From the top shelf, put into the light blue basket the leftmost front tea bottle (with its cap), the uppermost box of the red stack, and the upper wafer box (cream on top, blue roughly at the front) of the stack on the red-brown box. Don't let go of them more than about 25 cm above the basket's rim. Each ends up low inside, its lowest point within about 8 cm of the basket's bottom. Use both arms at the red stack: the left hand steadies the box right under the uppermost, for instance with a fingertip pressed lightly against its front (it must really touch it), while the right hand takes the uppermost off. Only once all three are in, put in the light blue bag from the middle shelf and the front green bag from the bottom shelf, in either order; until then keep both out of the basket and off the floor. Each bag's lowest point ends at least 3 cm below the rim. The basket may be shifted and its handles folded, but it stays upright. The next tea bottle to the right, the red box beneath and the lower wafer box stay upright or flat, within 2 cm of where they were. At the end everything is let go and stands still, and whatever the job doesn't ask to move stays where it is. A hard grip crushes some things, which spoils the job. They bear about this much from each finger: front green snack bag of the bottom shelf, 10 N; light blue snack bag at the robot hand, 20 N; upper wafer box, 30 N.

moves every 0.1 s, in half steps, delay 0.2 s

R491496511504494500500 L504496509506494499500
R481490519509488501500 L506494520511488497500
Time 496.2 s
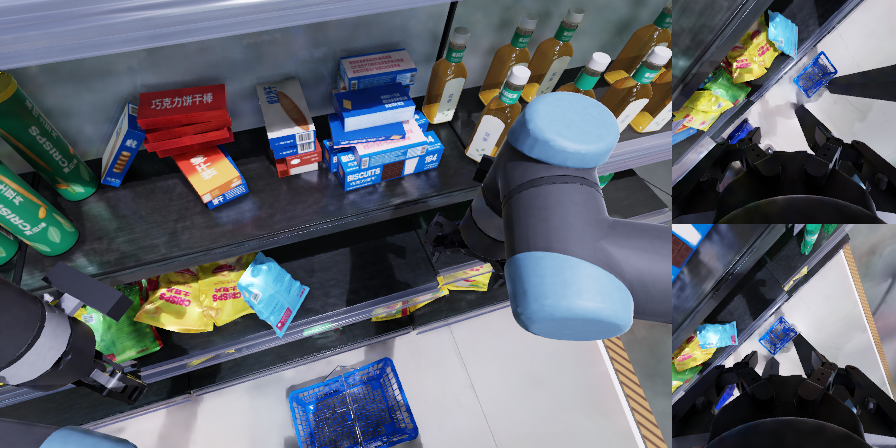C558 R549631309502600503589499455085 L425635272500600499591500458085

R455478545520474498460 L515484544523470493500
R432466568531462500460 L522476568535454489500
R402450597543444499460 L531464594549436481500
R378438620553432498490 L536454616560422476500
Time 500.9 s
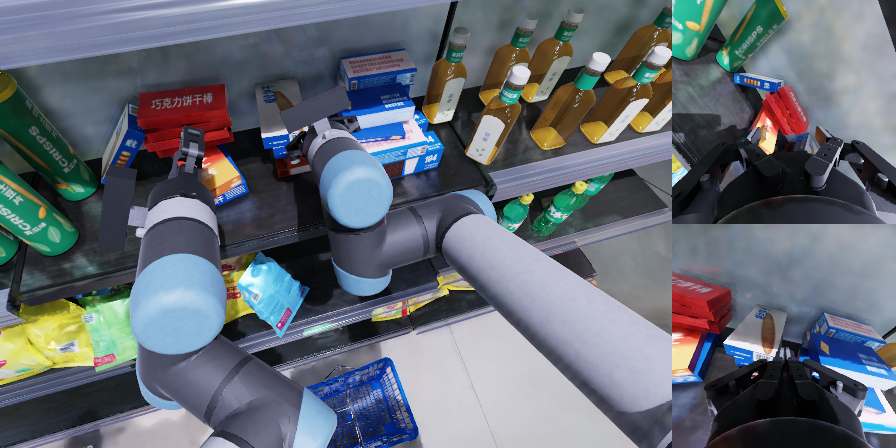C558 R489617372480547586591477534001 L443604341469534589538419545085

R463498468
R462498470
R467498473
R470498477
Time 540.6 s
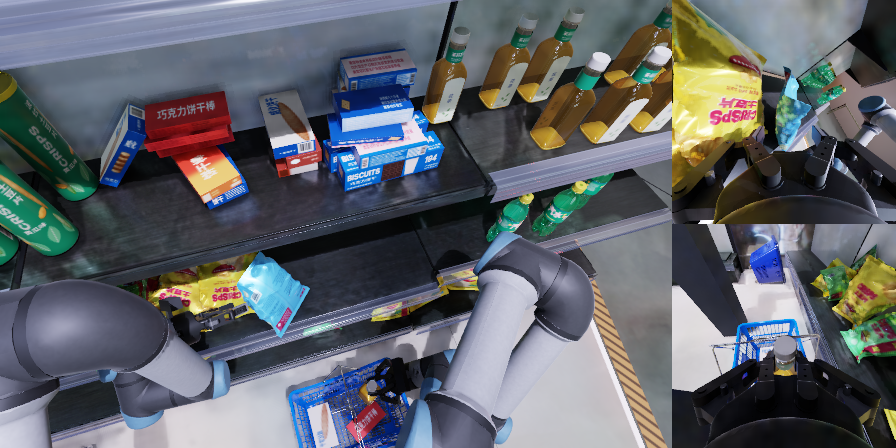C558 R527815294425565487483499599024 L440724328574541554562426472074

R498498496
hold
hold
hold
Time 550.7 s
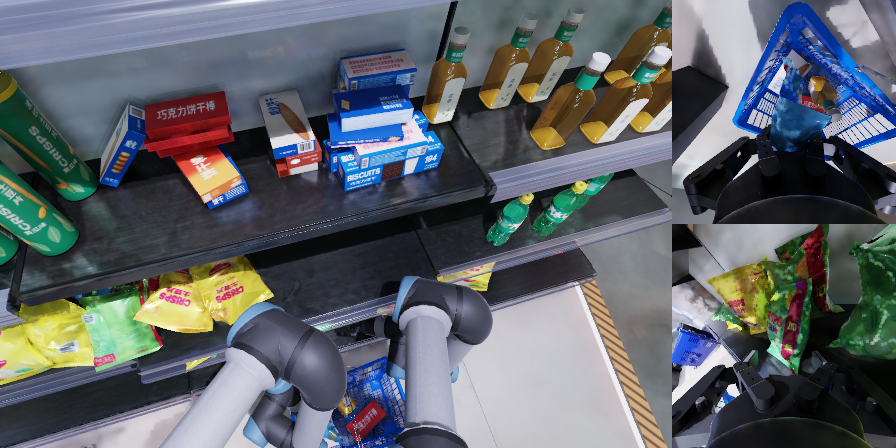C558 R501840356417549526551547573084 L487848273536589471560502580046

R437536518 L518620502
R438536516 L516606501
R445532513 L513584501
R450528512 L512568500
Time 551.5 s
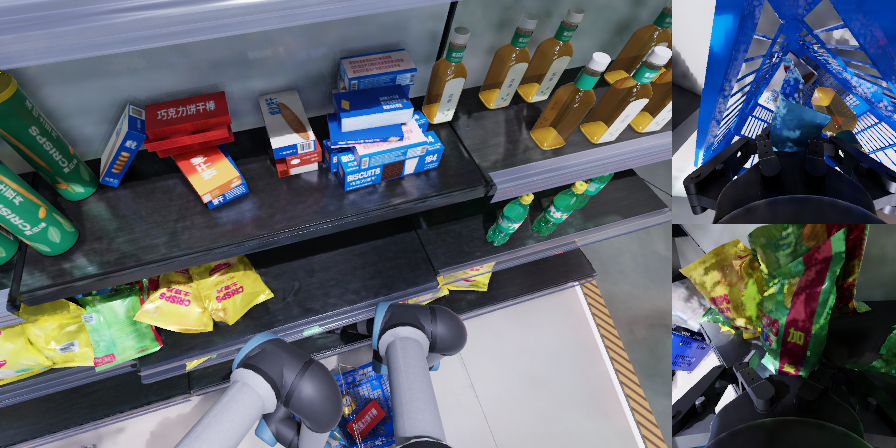C558 R488847361417549526551547572084 L490872273536589471560502580046

R485480467 L503506499500500500522
R485472460 L503502499500500500522
R484468457 L500492500500500500511
R484464457 L498482499
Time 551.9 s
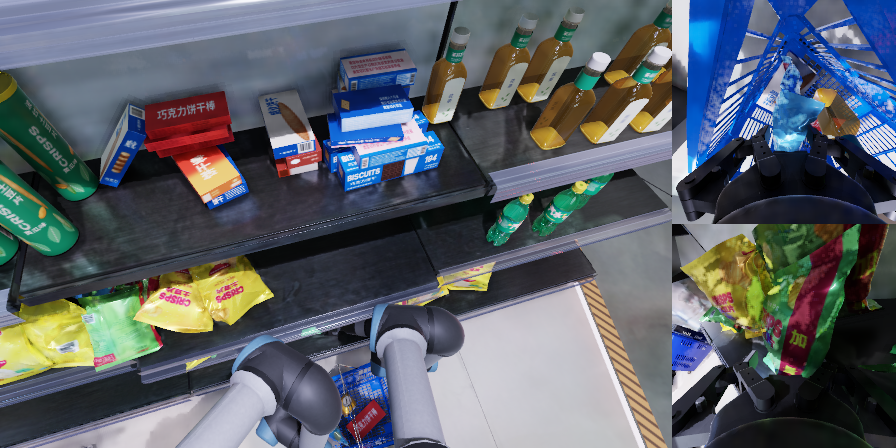C558 R486846357417549526551547572084 L491873273536589471560502580068

R487468464 L496460500
R487472471 L494440501
R491478480 L492408502
R493484489 L487384502
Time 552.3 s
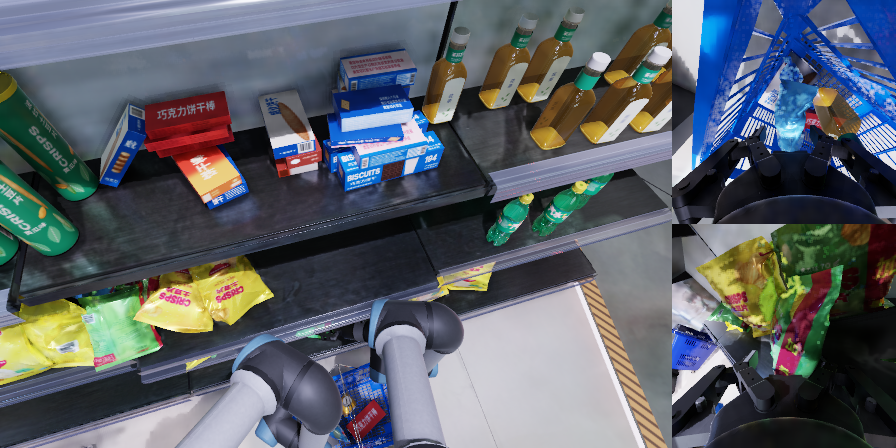C558 R485843352417549526551547572084 L490871272536588471560502580068

R495490497503502499476 L483354501
R497492501503502499476 L480332502
R498494503503500499476 L476314501
R498496503 L474302500
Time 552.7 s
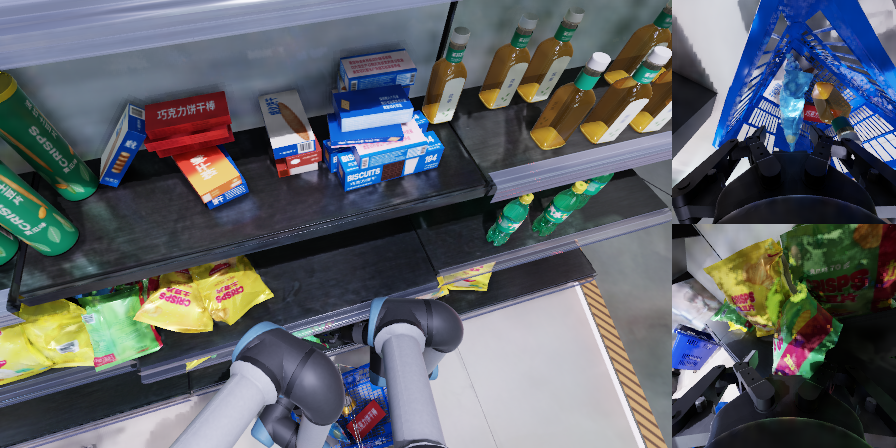C558 R484841350417549527551547572084 L488857272536588470560502580068

R499498502502500501490 L474308500
L477316500
L481350500
L485382502
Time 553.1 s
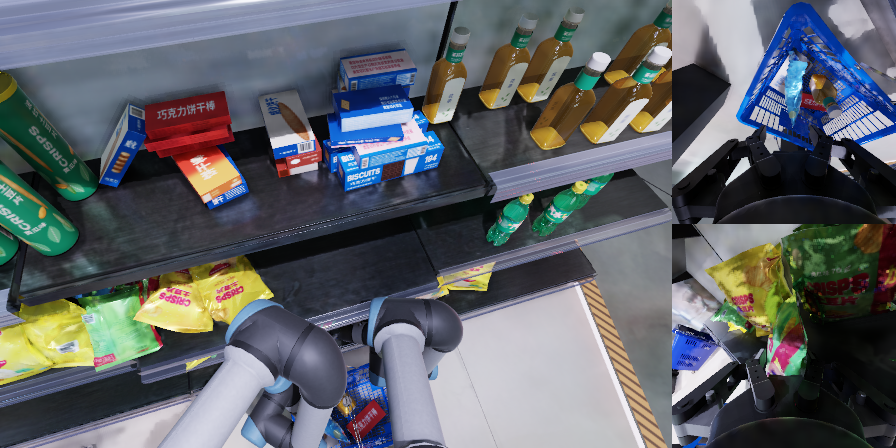C558 R484841351417549527551546573060 L485832271536588470560502580068

L489422503
R500504496 L493452503
R500504496 L497472505
R500502496 L500484504
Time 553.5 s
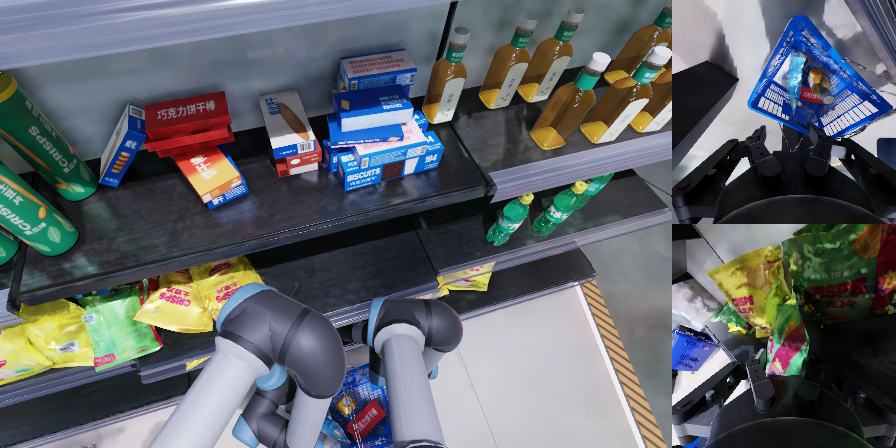C558 R484841351417548528551546573060 L484822271536588470560502580068

L500490504
L500492504
L500494504
L500496504
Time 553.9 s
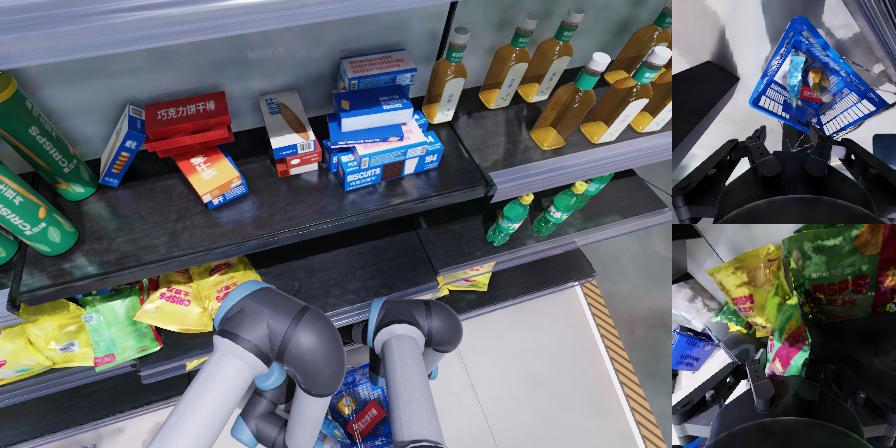C558 R484841351417548527551546573060 L483820271536588471560502580068

hold
hold
hold
hold
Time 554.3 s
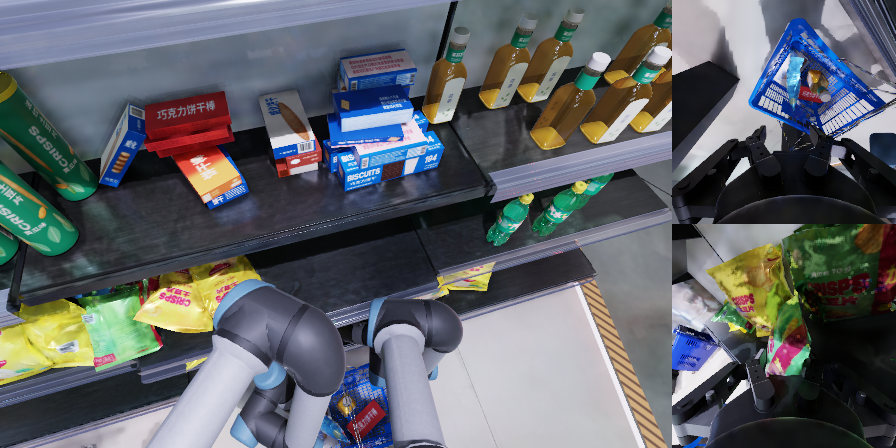C558 R484841350417549527551546573060 L483820272536589471560502580068

hold
R501500503500500500492
R501500503500500500492
R501500503500500500492
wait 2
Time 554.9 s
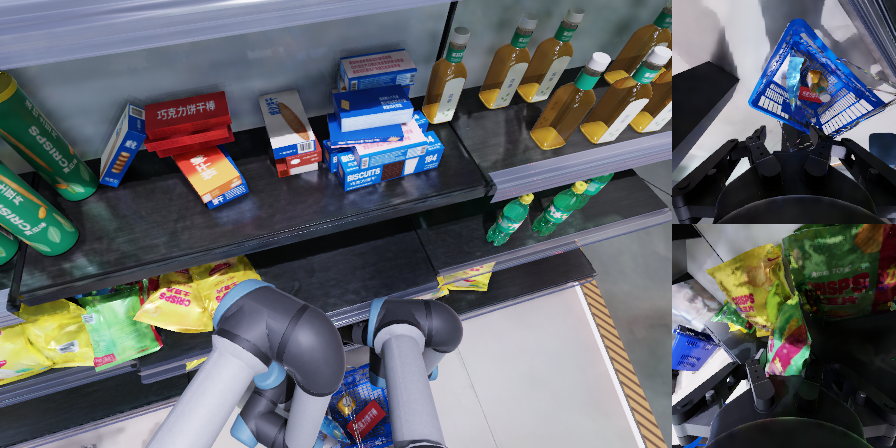C558 R484841350417549527551546573054 L483820272536589471560502580068

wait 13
R500496500 L493502496500498500500
R500492500 L485504491499496502500
R501482498 L472508485499494502500
R503474495 L463510480499490502500
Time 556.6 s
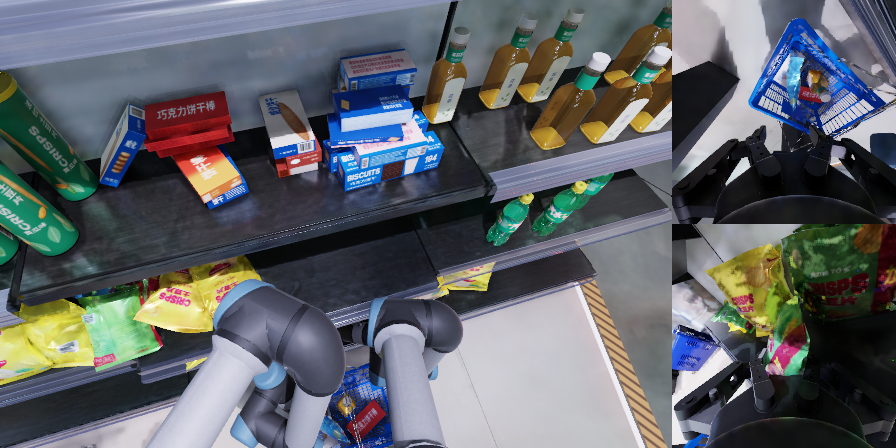C558 R484841351417549527551546573052 L483820272536589471560502580068

R508462486 L457510478500490500500
R515450479 L457510478500490500500
R535440477502504489500 L468508483500492500500
R556434478504506482500 L477504488
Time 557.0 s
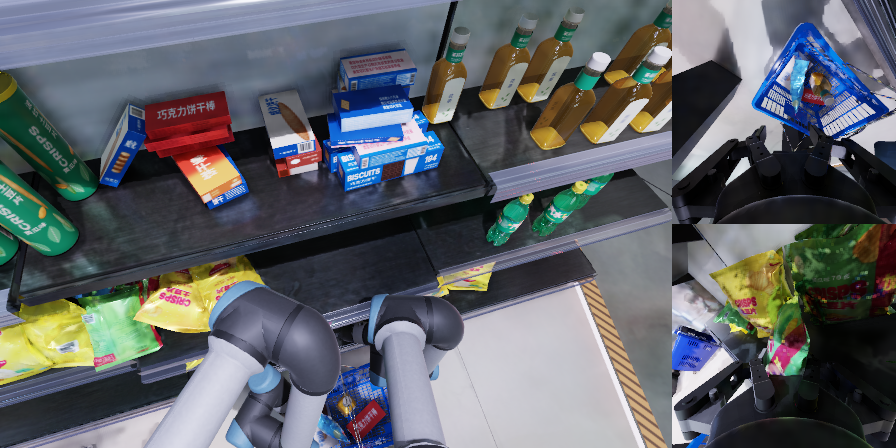C558 R485838350417549527551546572052 L479821269537589472557502582068

R588430487506512464500 L486502492
R615428493506518452500 L492500495
R639430488502522440500 L495500497
R655432481499526433500 L497500498
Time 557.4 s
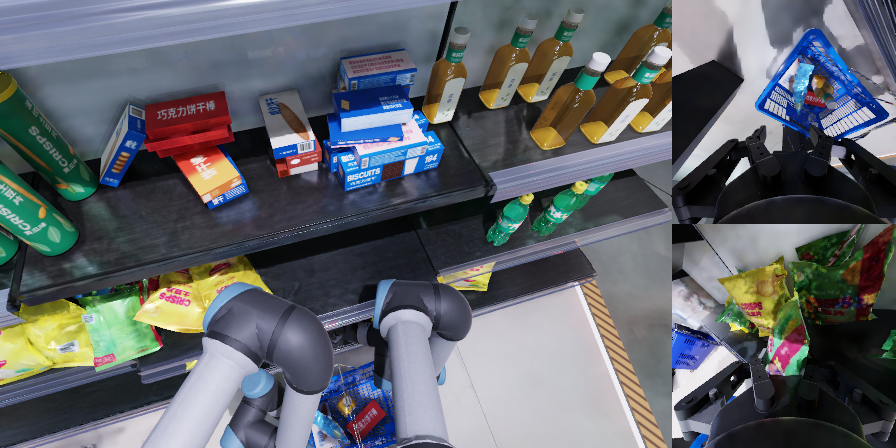C558 R494829348425558532560538571052 L477822268538589473555502583068

R662438459493526432500
R663442441488526432500
R654450414480522433500
R644456394474520436500
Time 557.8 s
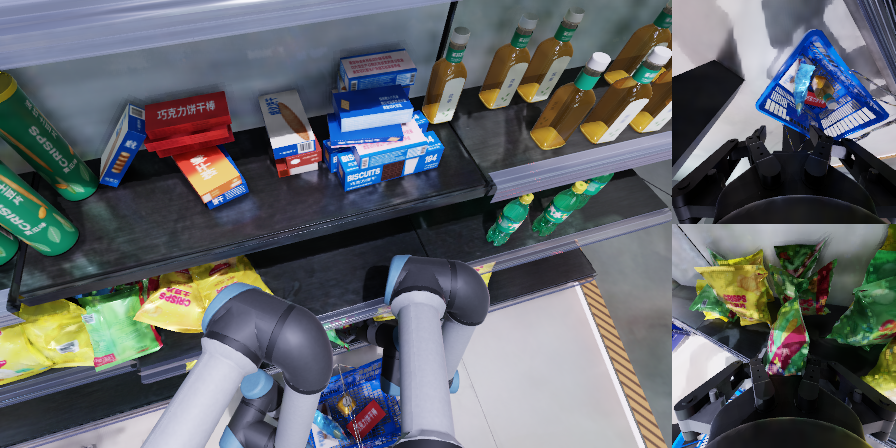C558 R513822344448577537575520563052 L476822268538589473555502584068

R626466369464516440500
R613474351459514444500
R596482334452512444500
R582490323448510447500
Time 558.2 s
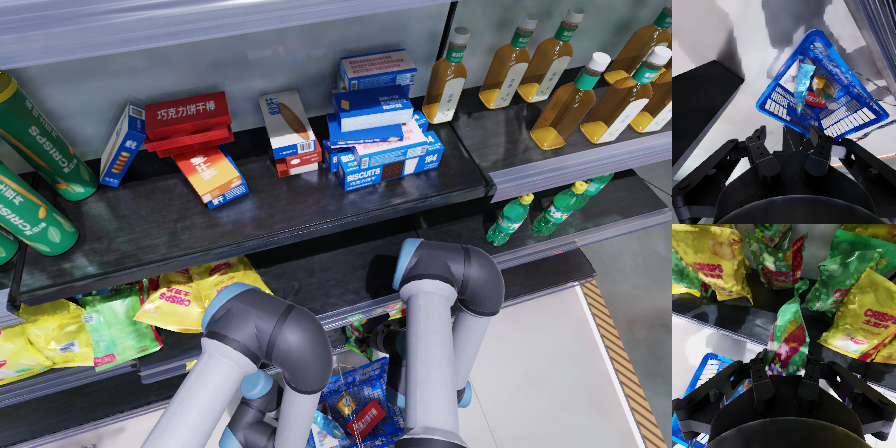C558 R528818332470590531583509556052 L476822268538589473555502584068

R565498312441510447500
R551506308437508447500
R537510318437508449500
R528512329439506450500
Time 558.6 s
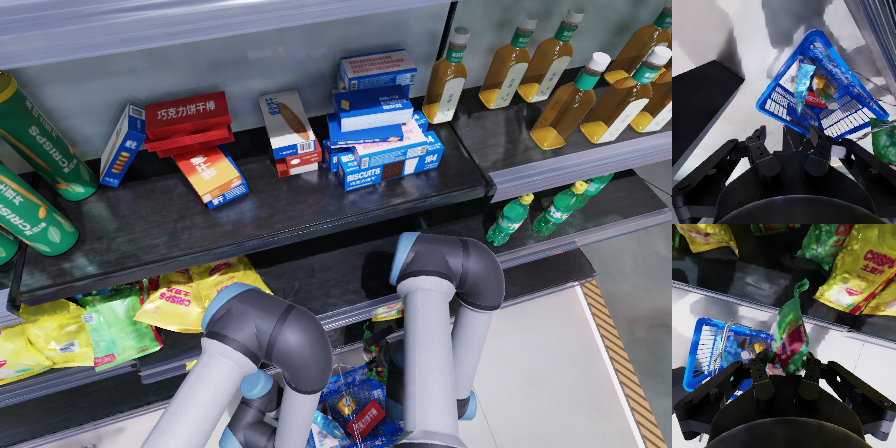C558 R537818311492599510586502550052 L476822268538589473555502584068

R521510364451504458500
R516506395460502466500
R510502431474502477500
R505500458485500486500
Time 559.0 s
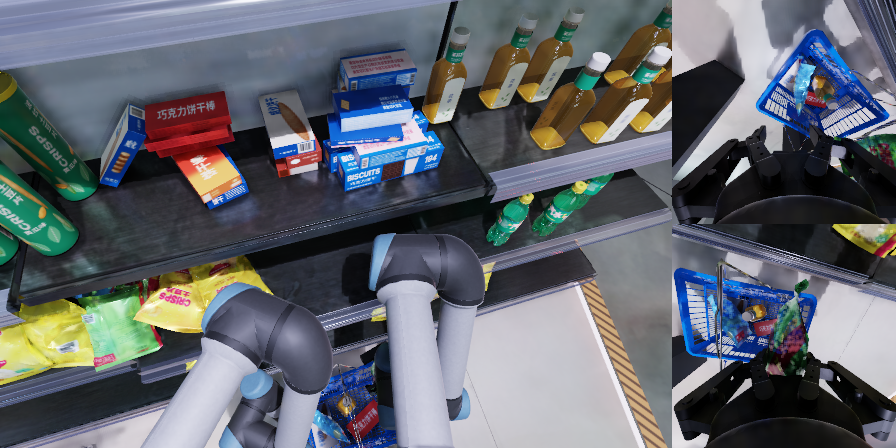C558 R540820292511598486588497548052 L476822268538589473555502584068

R502500478493500493500
R500500488
R499500494
hold
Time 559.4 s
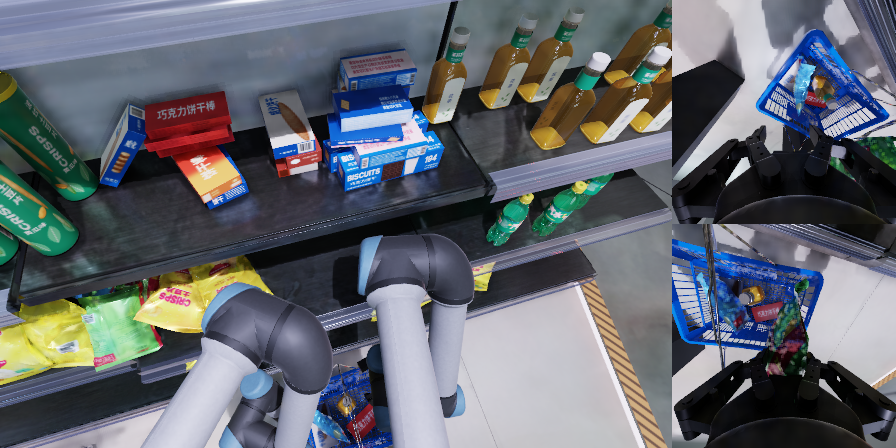C558 R541820287517597480587495548052 L476822268538589473555502584068

hold
hold
hold
hold
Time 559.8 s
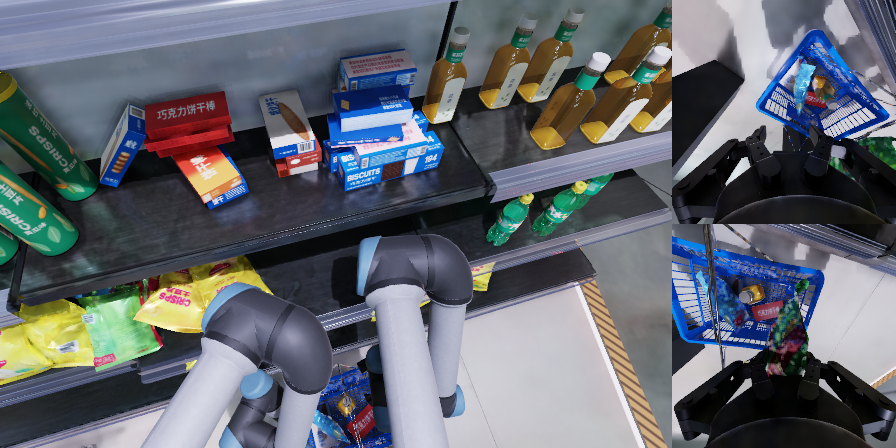C558 R541820287517596480587495548052 L476822268538589473555502584068

hold
R502510501
R502520501
R501548503
R502576501
R501606503
R501630503498502499500
R499646502
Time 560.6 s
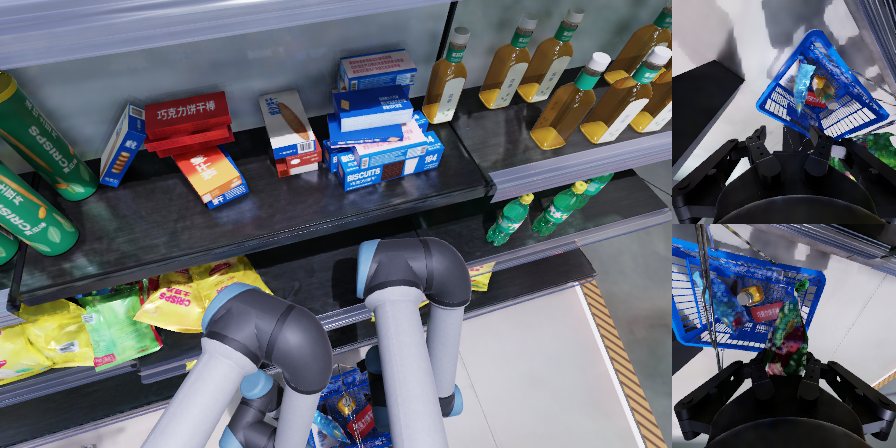C558 R541826288517597480587495548052 L476822268538589473555502584068

R497654501
R496658500
R494658499
R494652499
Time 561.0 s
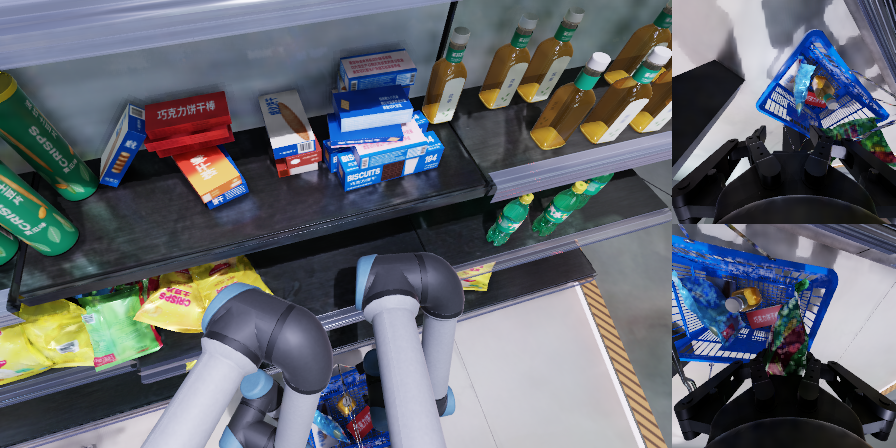C558 R541843289517596480588494548052 L476822268538589473555502584068

R495644497
R495626497
R496612495
R496590495
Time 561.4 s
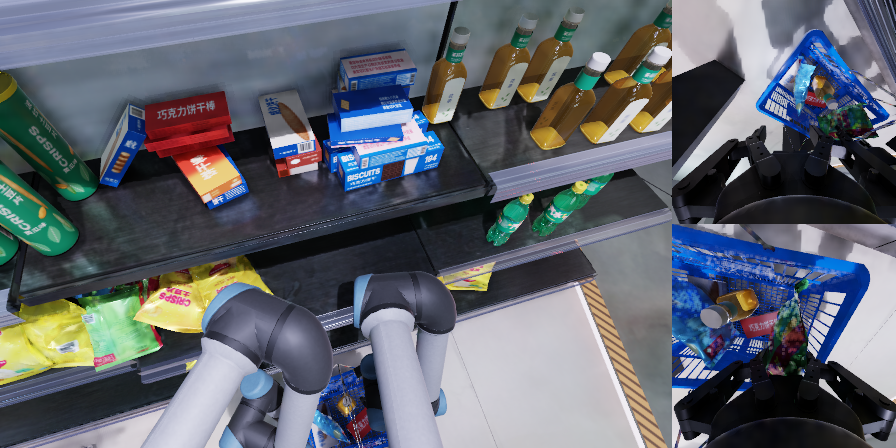C558 R540861290517596480588494548052 L476822268538589473555502584068

R496574495
R497552493
R497538493
R498524492500500500515
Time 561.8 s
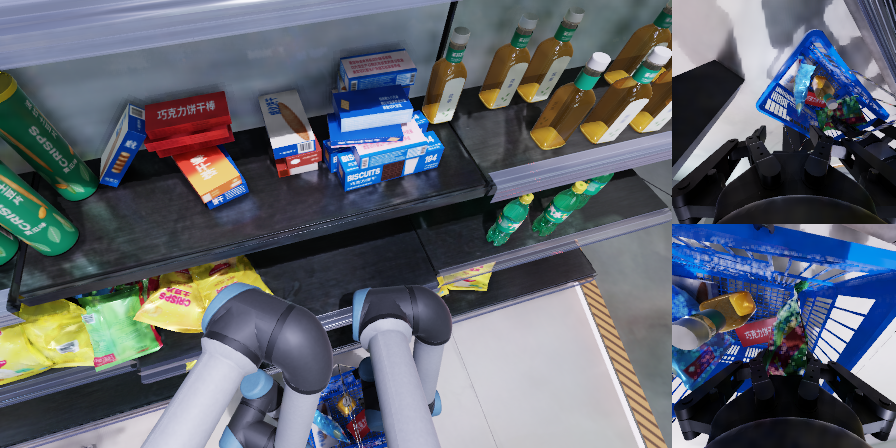C558 R540871290517596480588494548052 L476822268538589473555502584068

R500516493500500500515
R500510493500500500515
R500506493500500500515
R500504493
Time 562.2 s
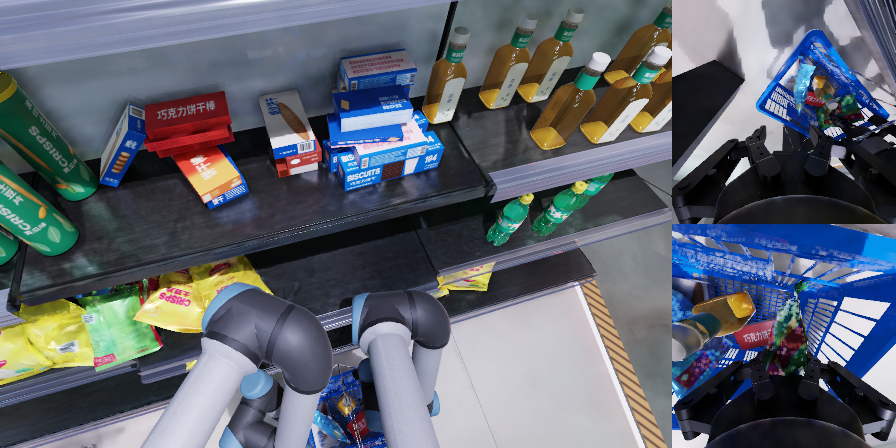C558 R539873290517596480588494548065 L476822268538589473555502584068

R500504493
R501504494
R500504496
hold
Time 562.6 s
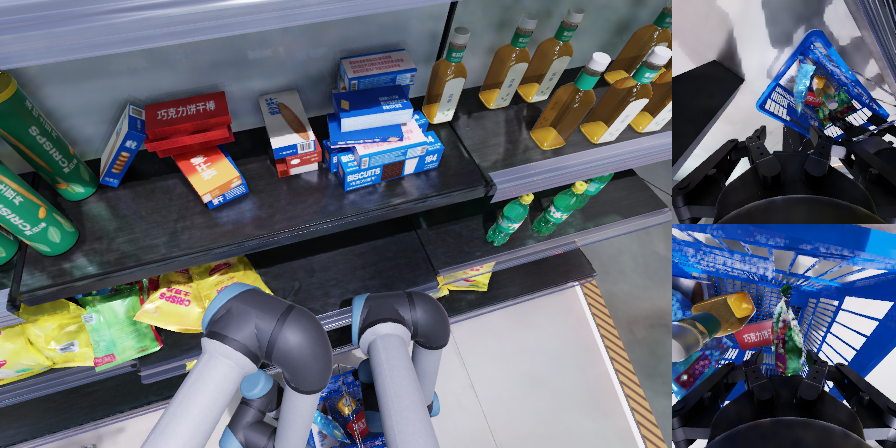C558 R539873289517596480588494548067 L476822268538589473555502584068

hold
hold
hold
R500498500
